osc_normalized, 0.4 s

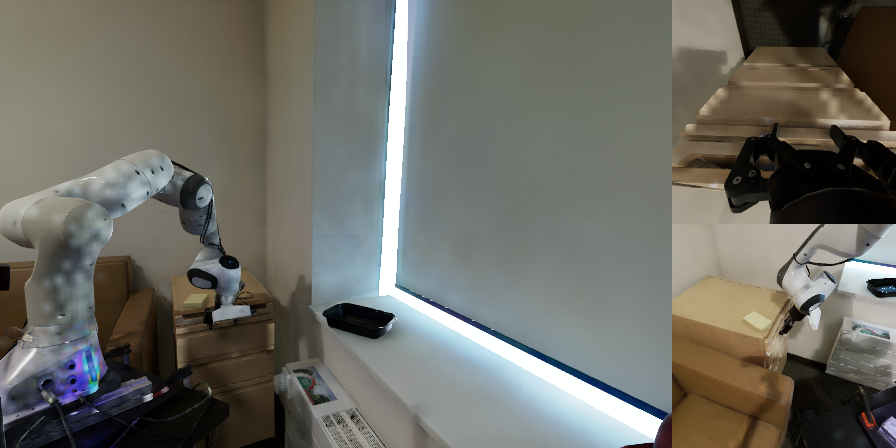R 637 198 -82, 28 39 -88, -81 59 0, 89. Camera -364 -818 519, 88 45 -13, 46 -89 2

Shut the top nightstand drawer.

[0.000, -0.002, 0.002, 0.000, 0.000, 0.000, -0.99]
